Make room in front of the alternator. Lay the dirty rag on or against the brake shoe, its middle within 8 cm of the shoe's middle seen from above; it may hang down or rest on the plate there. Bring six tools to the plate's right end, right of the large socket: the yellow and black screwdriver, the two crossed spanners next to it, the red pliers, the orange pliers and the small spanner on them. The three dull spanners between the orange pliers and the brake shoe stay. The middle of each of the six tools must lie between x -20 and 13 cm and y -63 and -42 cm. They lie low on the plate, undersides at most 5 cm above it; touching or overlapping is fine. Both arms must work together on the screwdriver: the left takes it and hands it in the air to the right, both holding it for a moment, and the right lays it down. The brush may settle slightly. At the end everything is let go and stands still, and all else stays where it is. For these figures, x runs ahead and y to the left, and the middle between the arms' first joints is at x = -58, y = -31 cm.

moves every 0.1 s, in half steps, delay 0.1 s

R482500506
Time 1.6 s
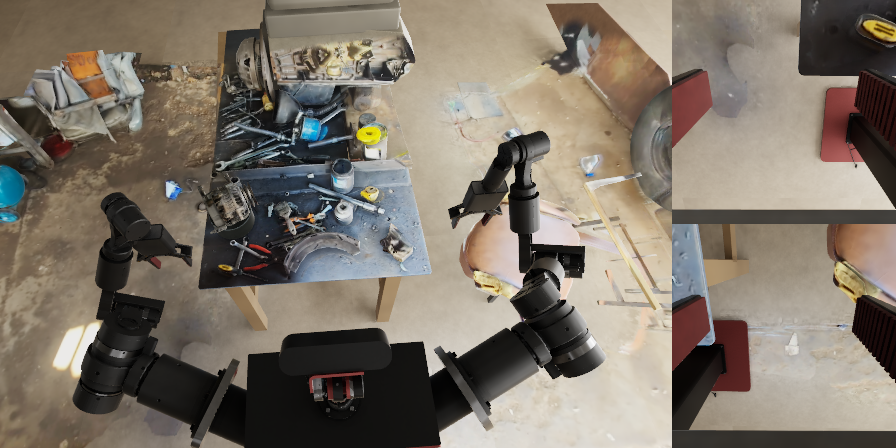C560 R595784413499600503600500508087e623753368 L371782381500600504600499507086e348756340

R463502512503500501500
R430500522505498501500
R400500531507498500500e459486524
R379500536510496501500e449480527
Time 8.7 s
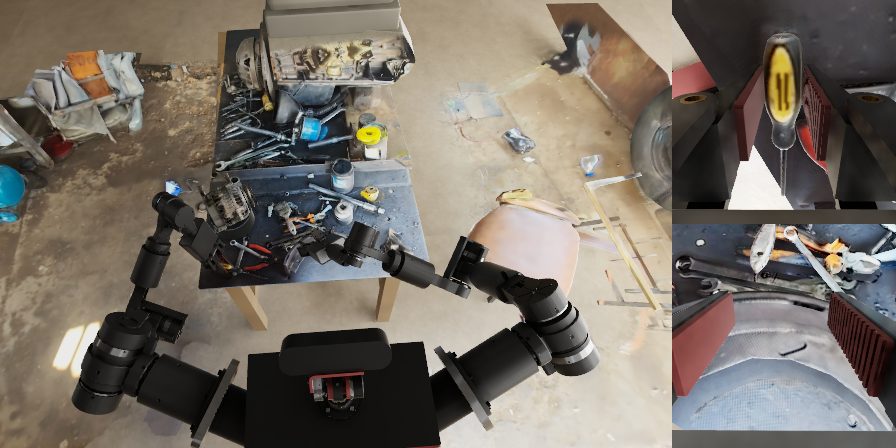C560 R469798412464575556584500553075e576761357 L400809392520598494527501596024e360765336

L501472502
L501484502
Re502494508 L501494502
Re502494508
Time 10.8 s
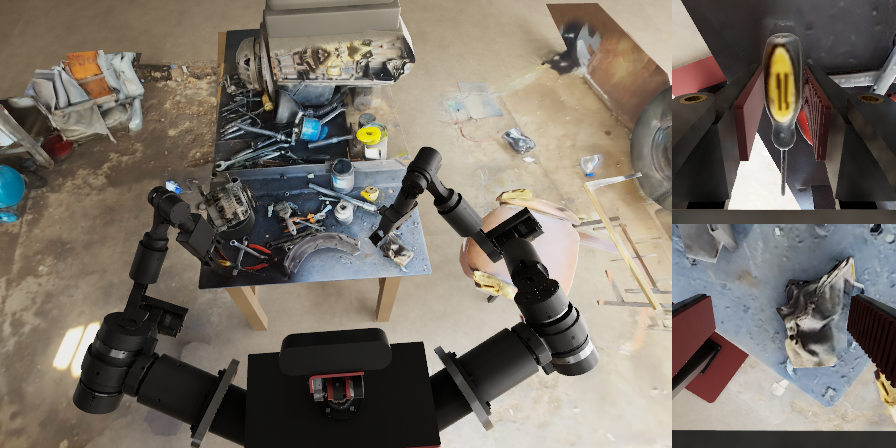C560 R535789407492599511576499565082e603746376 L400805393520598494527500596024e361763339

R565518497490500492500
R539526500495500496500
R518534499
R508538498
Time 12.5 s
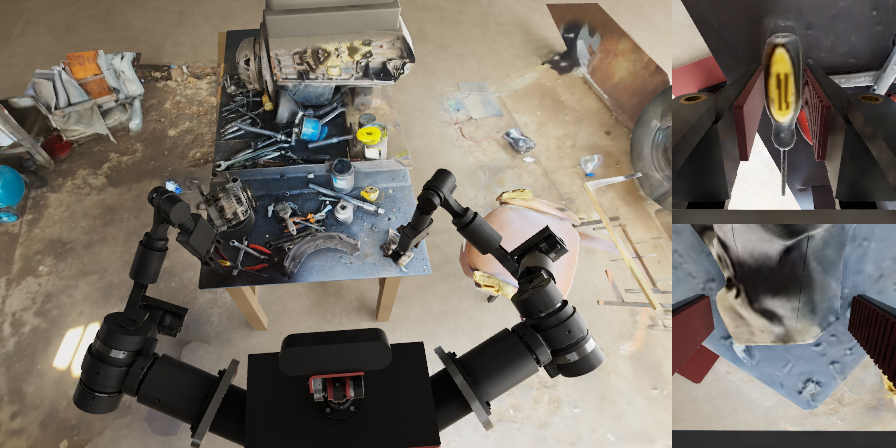C560 R548816403496600505575500566083e618755365 L400805393520598494527500596024e361763339

R502506499e506494503
Re506492506
hold
hold
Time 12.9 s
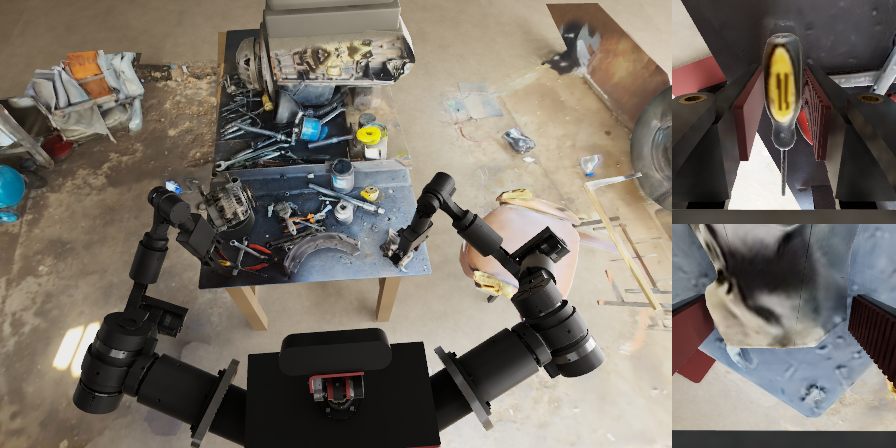C560 R549818402496600505575500566083e619756365 L400805393520598494527500596024e361763339

hold
hold
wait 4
R501504502
R502508503
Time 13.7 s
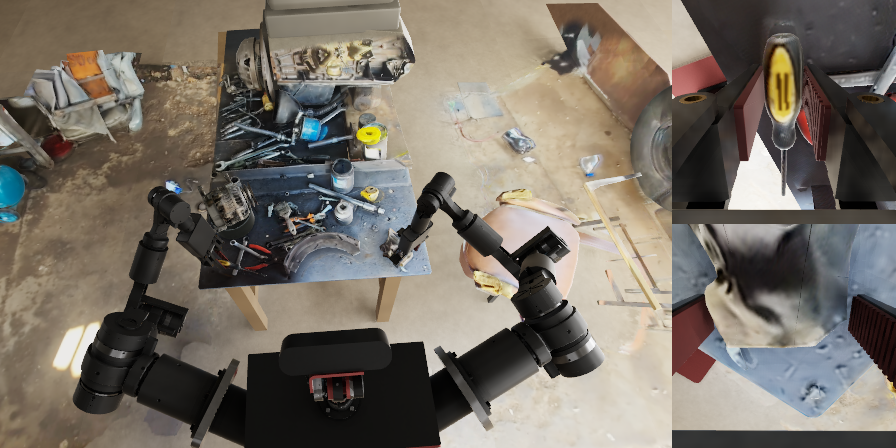C560 R549818402496600505576500566083e619755365 L400805393520598494527500596024e361763339

R504510502
R503510501
R502506499500500500495
R500502500500500500495
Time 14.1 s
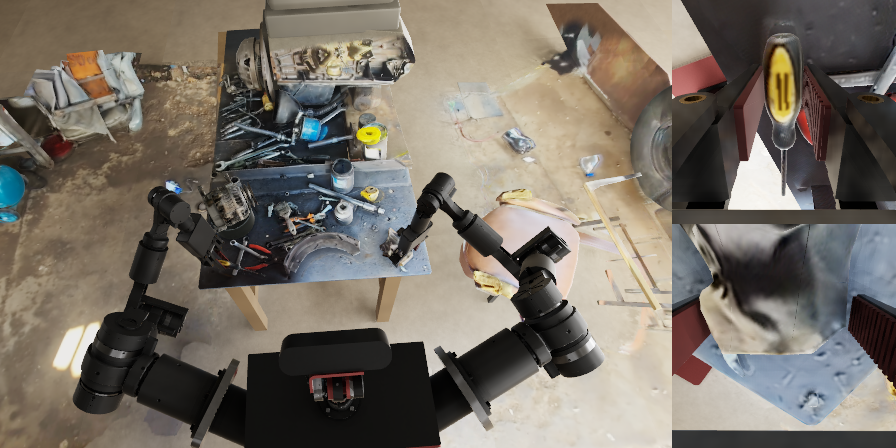C560 R549819403496600505576500566083e620756364 L400805393520598494527500596024e361763339

R500500500500500500495
R500500500500498500494
R500500500500500500494
R500500500500500500495
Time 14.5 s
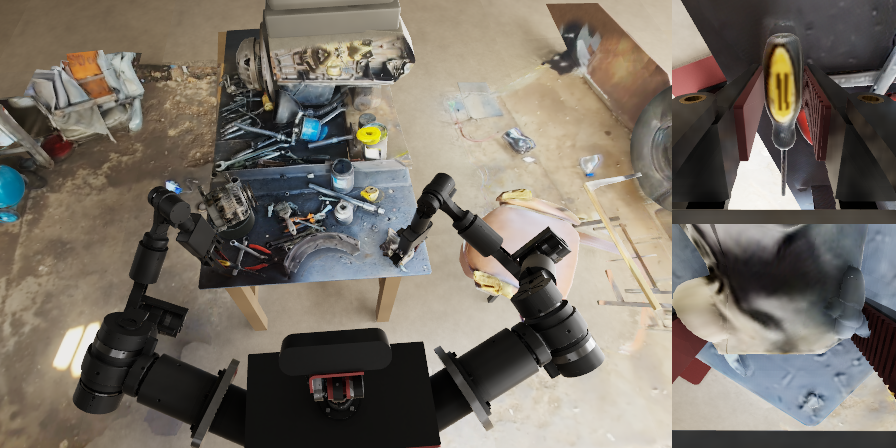C560 R549819403496600505575500566077e620756364 L400805393520598494527500596024e361763339

R502500499500500500494
R500500500500500500495
R500500500500500500495
R500500500500500500507
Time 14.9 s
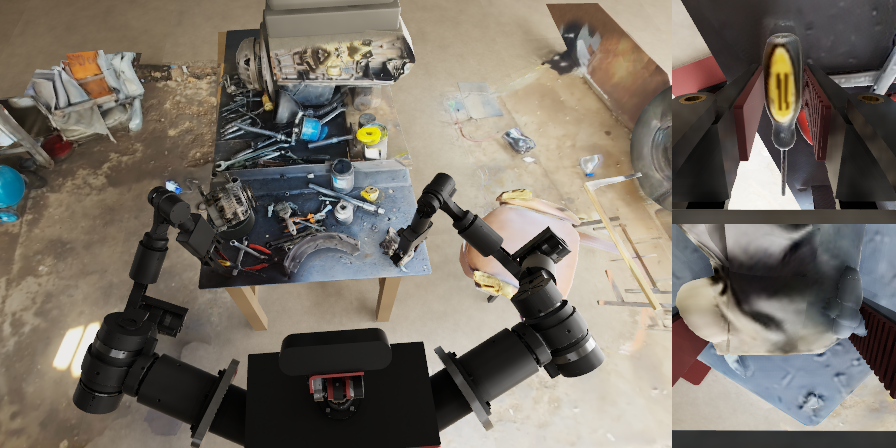C560 R549819403495600505575500566076e620756364 L400805393520598494527500596024e361763339

hold
hold
hold
hold
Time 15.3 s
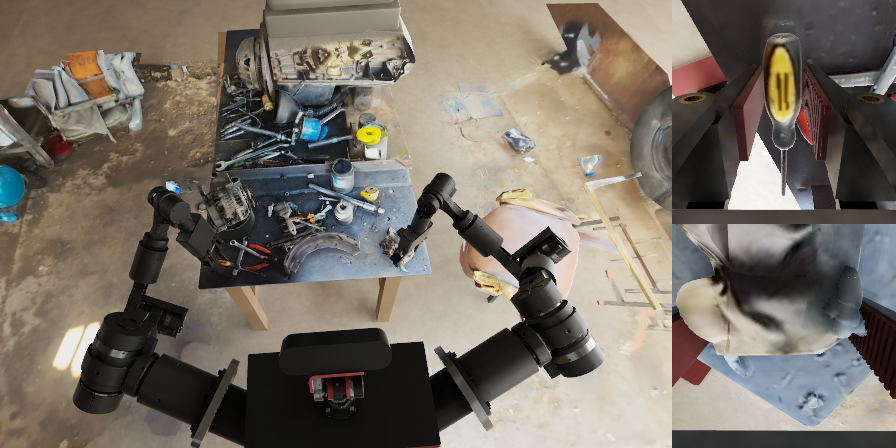C560 R549819403495600505575500566076e620756364 L400805393520598494527500596024e361763339

hold
R500486500500500500507
R500470500
R500464500
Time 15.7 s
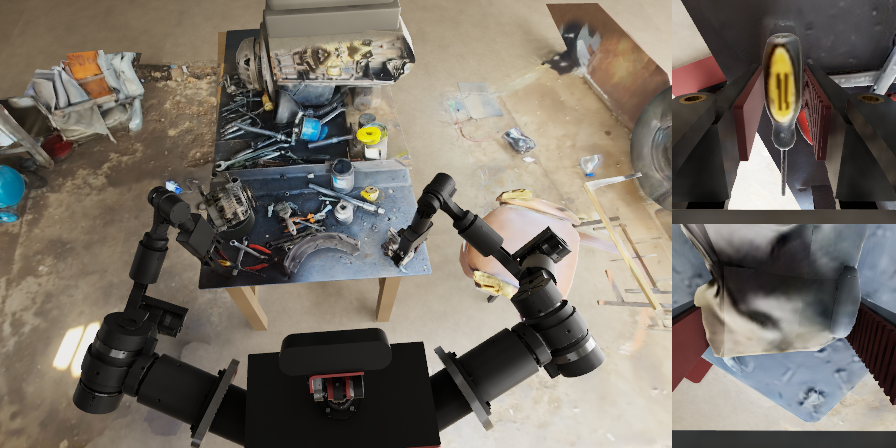C560 R549817402496600504575500566072e620755365 L400805393520598494527500596024e361763339

R499464503500500500507
R499478503e502484515
R498492501e505488509
R502500499502498499507
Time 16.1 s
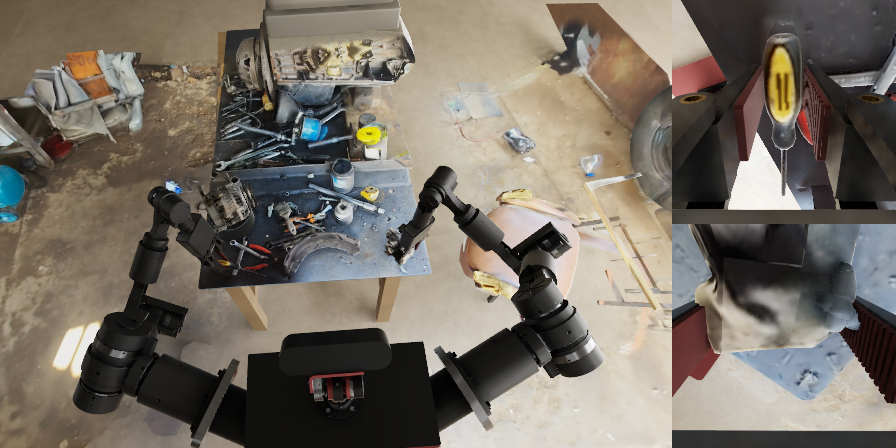C560 R549812402496600504576500566070e619753367 L400805393520598494527500596024e361763339

R500500500
hold
R501500502500500500507
hold
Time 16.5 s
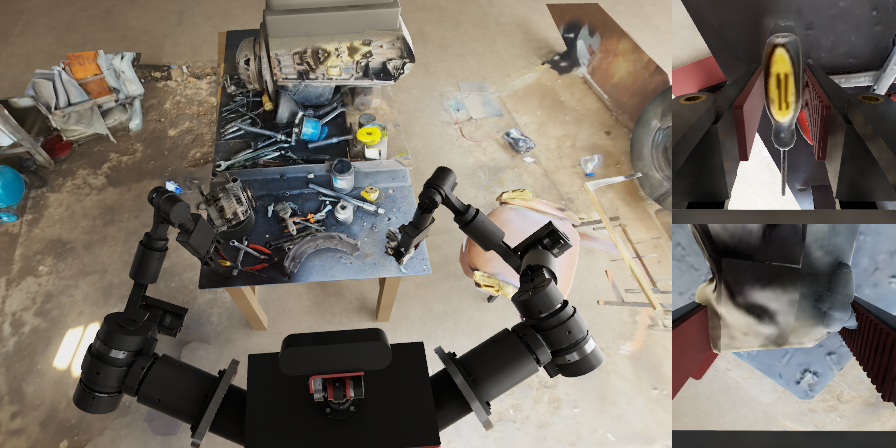C560 R549812402496600505575500566069e620752368 L400805393520598494527500596024e361763339

R500482500
R498464501500502500500
R489446504507510505500
R480432505515516510500
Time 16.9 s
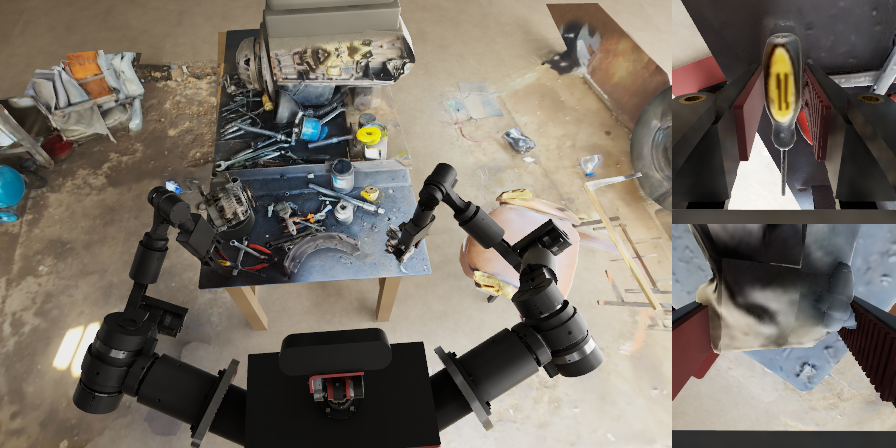C560 R548806402495600507578500563068e620749370 L400805393520598494527500596024e361763339

R468432505522522515500
R460438507529528518500
R468454505525522515500e623192604
R503464505518518508500e580192574
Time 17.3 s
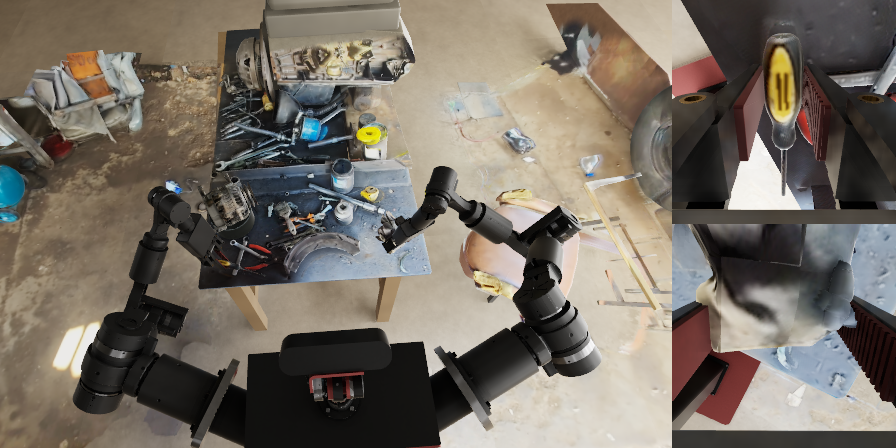C560 R538794403486596525587501549068e625732377 L400805393520598494527500596024e361763339

R520478507511514503500e534318526
R518488511506502499500e511434503
R505496504
hold
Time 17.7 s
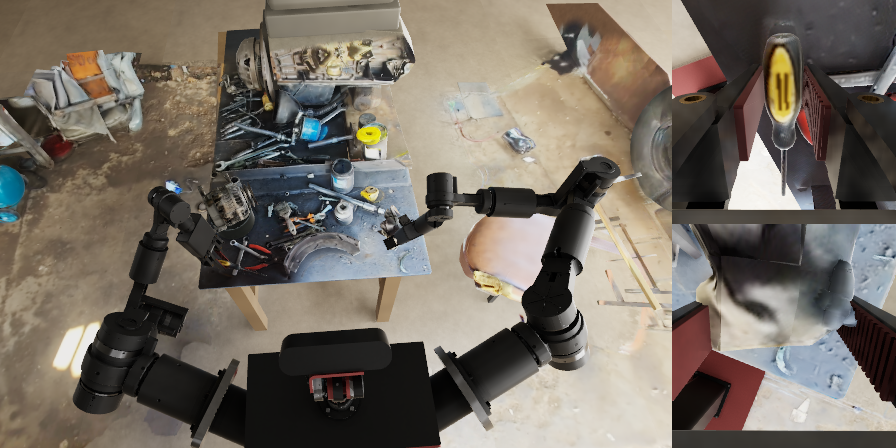C560 R540791404486594530590500543068e633703384 L400805393520598494527500596024e361763339

hold
hold
R484500496503504501500
R465500492505506501500
R433500484511506503500
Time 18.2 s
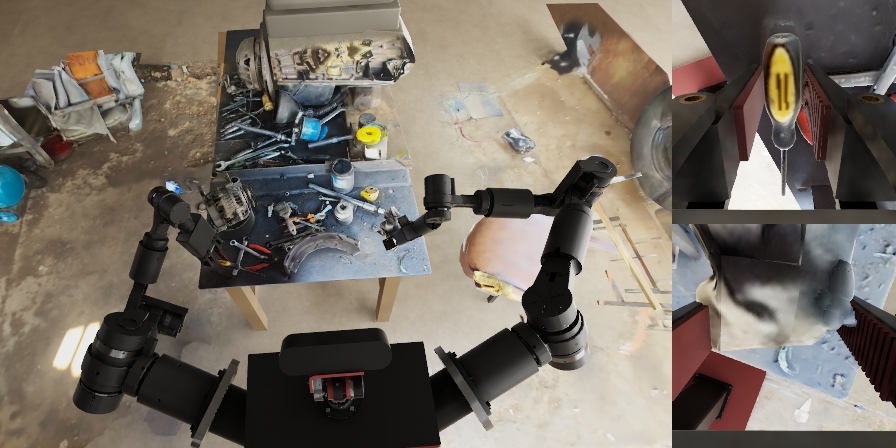C560 R537791404486594532591499540068e627706385 L400805393520598494527500596024e361763339

R410500476516510504500
R396498473516510504500e363538522
R391498471516510504500e354534511
R389498472518510503500
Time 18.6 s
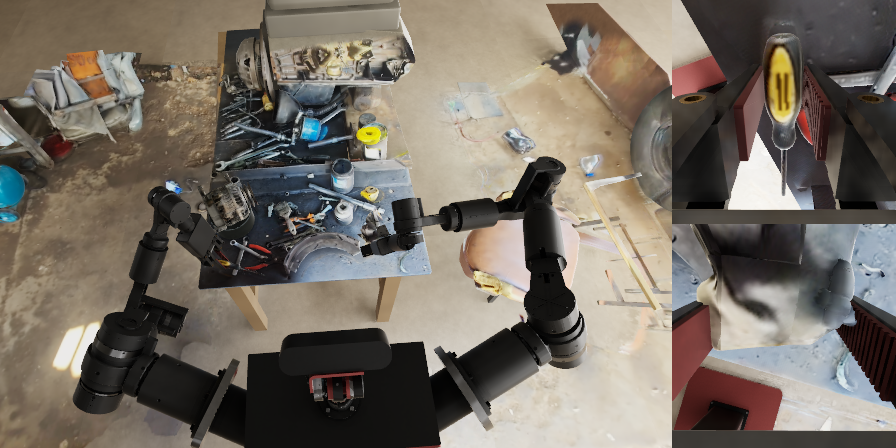C560 R518791400487588545595498530068e603713388 L400805393520598494527500596024e361763339

R390498469518510503500
R391498468517512506500
R392500470517512506500
R395506471518512503500
